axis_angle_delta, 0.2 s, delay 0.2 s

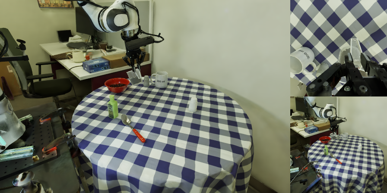R 617 89 181, 14 -2 -99, -98 12 -14, 24. Camera 183 -642 468, 49 73 -47, 83 -56 0

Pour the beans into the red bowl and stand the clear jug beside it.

position: -0.3 2.7 1.4; rotation: -0.50 0.21 0.84 17.8; gripper: 0.0
